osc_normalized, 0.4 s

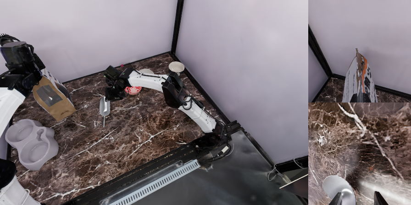R 448 16 56, 20 52 -83, 7 -85 -52, 43. L 559 278 357, 91 31 -27, 31 -95 -3, 9. Camera -107 -3 779, 50 -24 -83, -42 -91 1

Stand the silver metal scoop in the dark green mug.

[0.002, 0.002, 0.003, -0.005, 0.006, 0.003, 1.00, -0.137, -0.050, -0.078, 0.038, -0.092, 0.009, 1.00]
